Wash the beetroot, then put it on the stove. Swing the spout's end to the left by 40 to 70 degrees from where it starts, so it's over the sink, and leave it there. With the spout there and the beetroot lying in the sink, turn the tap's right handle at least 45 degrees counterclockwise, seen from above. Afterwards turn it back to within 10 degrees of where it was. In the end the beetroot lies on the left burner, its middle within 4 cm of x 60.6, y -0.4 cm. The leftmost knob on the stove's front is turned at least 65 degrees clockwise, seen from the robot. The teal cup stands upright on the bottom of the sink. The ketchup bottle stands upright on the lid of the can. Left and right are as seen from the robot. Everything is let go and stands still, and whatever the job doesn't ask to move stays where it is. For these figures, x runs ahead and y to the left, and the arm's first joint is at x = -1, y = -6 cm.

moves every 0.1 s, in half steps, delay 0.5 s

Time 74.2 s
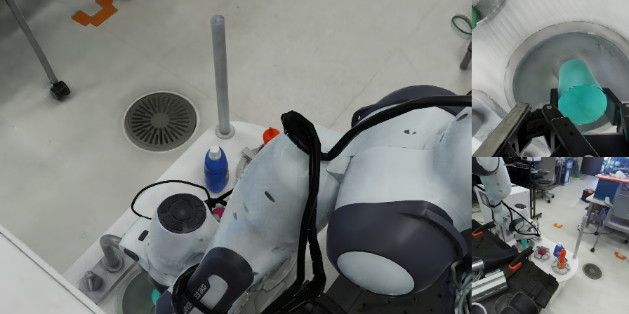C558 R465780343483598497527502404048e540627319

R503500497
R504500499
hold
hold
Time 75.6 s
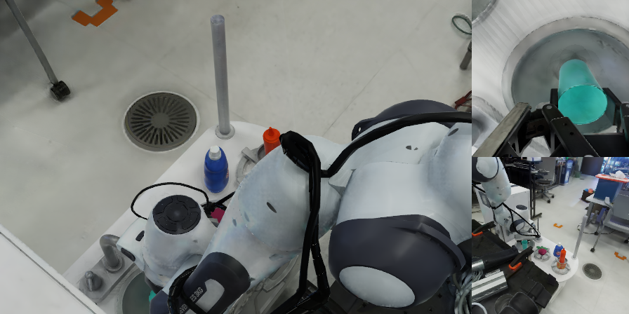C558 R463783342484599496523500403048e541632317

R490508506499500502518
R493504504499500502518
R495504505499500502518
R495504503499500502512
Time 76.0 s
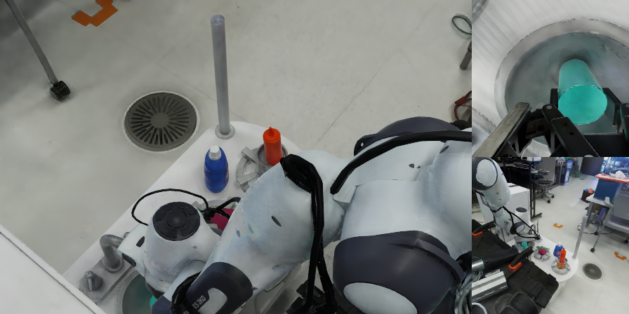C558 R463787342484599496523500403048e542637316

R498504501
hold
hold
hold
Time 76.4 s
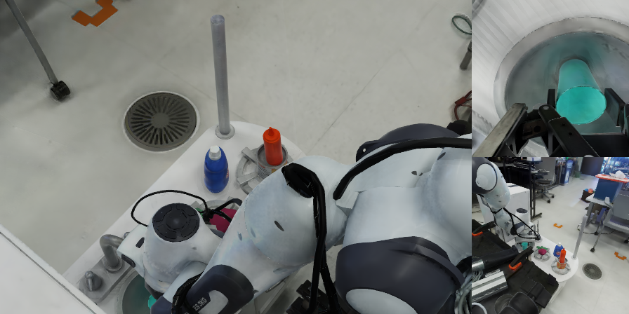C558 R462788342484599496523500403058e543640316

hold
hold
hold
hold
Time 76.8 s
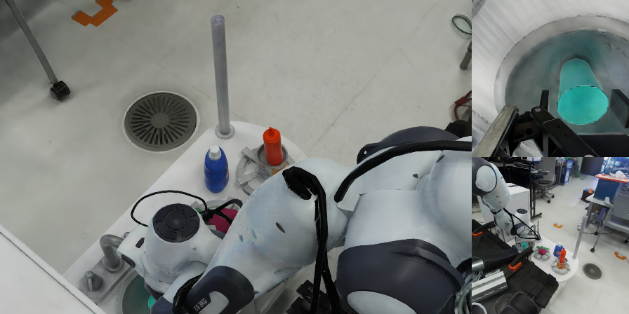C558 R462789342483598496523500403066e543640316

hold
hold
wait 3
R510482503
R517464505
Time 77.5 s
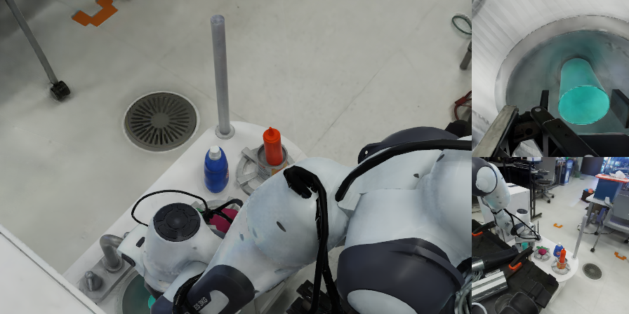C558 R462789343483598496522500403066e544641316

R530444504
R539428502
R558412501499504498500
R574404501495510497500
R595408508486528492500
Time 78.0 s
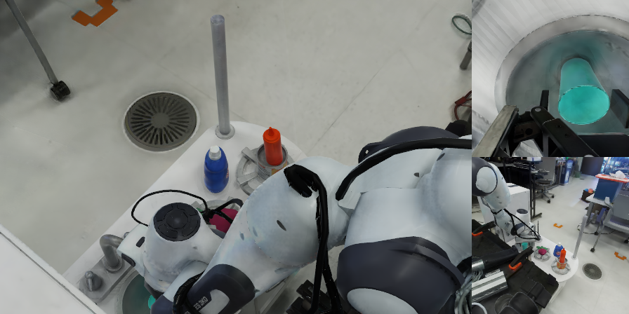C558 R462789343483598496522500403066e543640316

R609414518478544490500
R621420529470560488500
R628424533466570487500
R637440529464576487500
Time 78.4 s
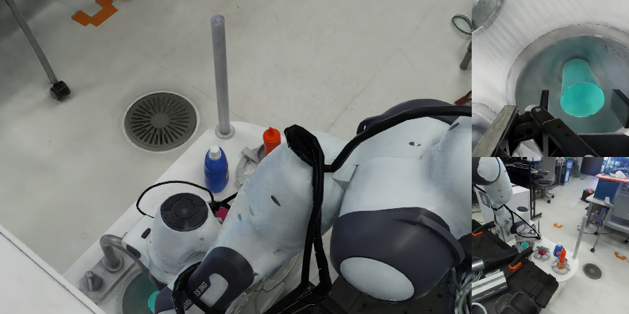C558 R465782344482598496521500402066e542631320

R644454525461578484500
R651478516461578484500
R654496513461578484500
R640526503471560486500
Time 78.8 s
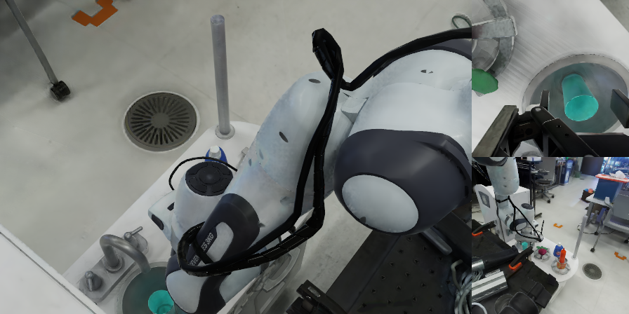C558 R477773348483598488500488401066e544617330

R623550497478544490500
R580568488487526493500
R545582479493516494500
R516586479499508498500
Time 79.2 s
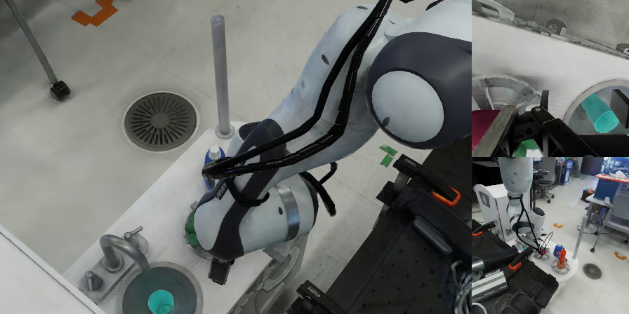C558 R496770355482596476463471412066e554610344

R496588483
R493568494
R497546503505502497500
R502526509505502497500
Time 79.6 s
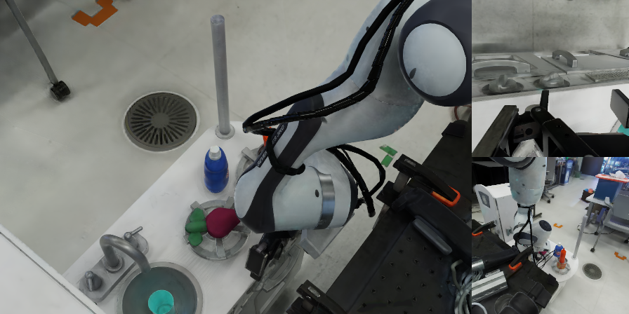C558 R513777356481593469445463425066e564613353

R503514511505502497500
R508508510
R510508509
R513508505
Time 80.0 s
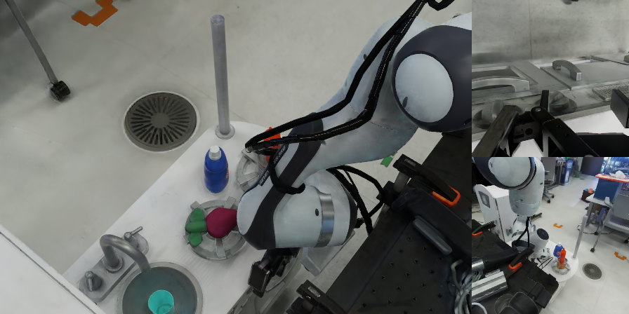C558 R513786352480592467443462427066e564622352

R511508505
R507506504
R503504503
hold
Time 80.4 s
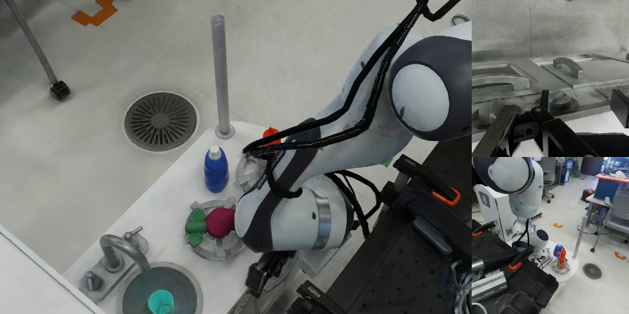C558 R512788352480593468443462427066e564625351

hold
hold
hold
hold
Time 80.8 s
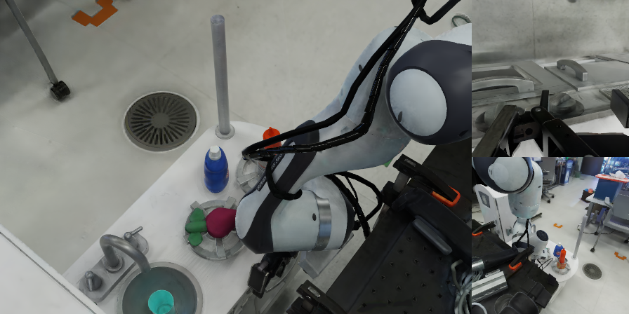C558 R514789353481593469442464427066e563625351

hold
hold
R498508499503502503460
R496516501504504507460
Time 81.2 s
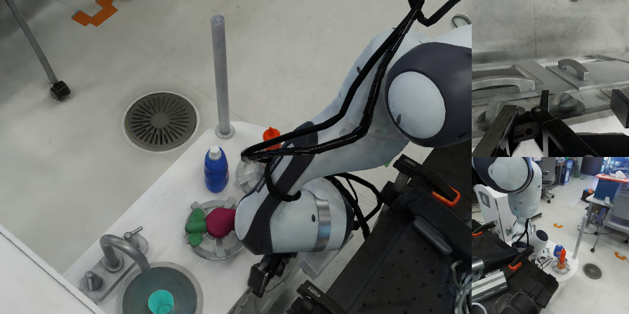C558 R514789353481593469442464427066e563625350

R494522500506504510460
R488526497505504512460
R485522500505504514460
R484516504505504514467
R484508504503502513477
R484502504501500511486
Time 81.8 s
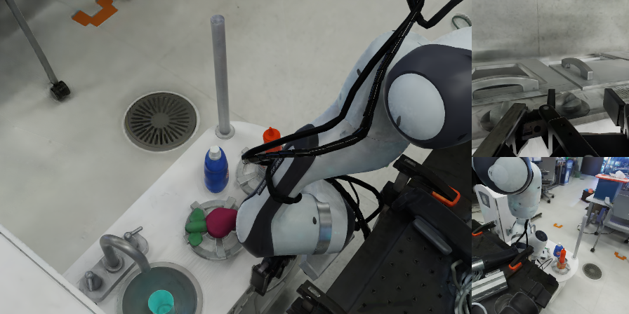C558 R514790354481594472442466426049e563626350

R483500508500498508500
R480498511500498506500
R486502515498496506500
R492506514498496506500
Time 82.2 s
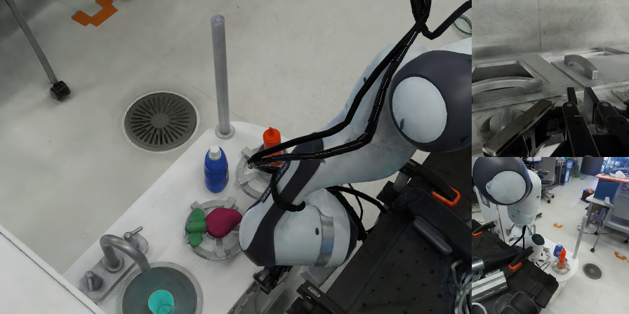C558 R514794353477594475440466427009e566630351

R500512515497496505500
R504518516497496505500
R504522516497496505500
R503526513497494503500
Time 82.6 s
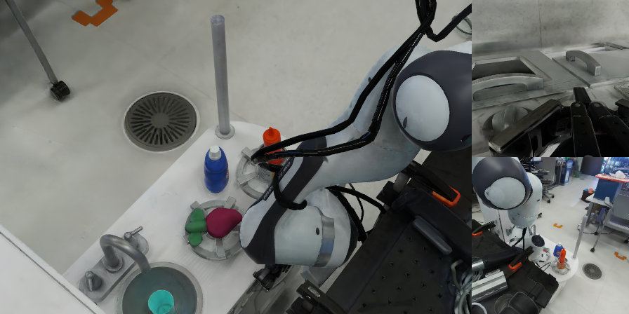C558 R513794355475594477440466427000e567632351

R498528508497494503500e503530488
R493530502497494503500
R492522500497494503500
R490514497497494503500
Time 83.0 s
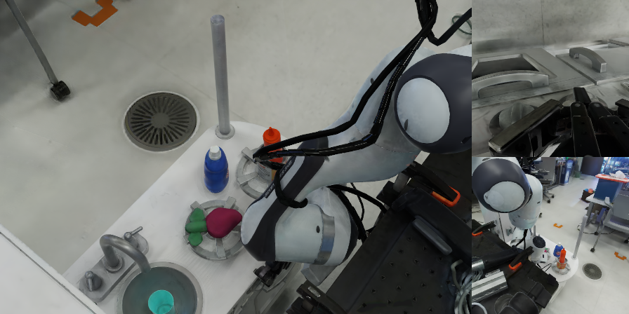C558 R514796357474594477440466428000e568634351

R490506497497494503500
R490502497497494503500
R500500494496494501500
R506498491492492498500
